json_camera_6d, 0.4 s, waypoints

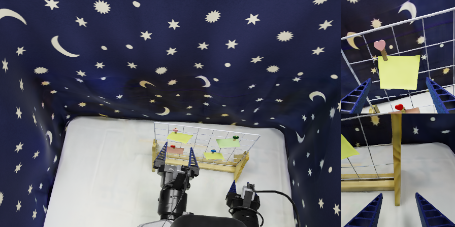R 280 276 1138, 11 -62 78, 99 12 -4, 52. L 29 116 988, 13 -89 45, 96 22 16, 88. Camera 1230, 2 -45 -89
{"right": {"position": [0.280, 0.276, 1.138], "rotation": [0.070, -0.778, -0.624, 0.991, 0.125, -0.044], "gripper": 0.052}, "left": {"position": [0.029, 0.116, 0.988], "rotation": [0.243, -0.407, -0.880, 0.961, 0.223, 0.162], "gripper": 0.088}}

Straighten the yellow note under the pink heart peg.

{"right": {"position": [0.281, 0.265, 1.152], "rotation": [0.070, -0.780, -0.622, 0.991, 0.127, -0.047], "gripper": 0.031}, "left": {"position": [0.032, 0.098, 0.997], "rotation": [0.267, -0.405, -0.874, 0.954, 0.238, 0.181], "gripper": 0.088}}
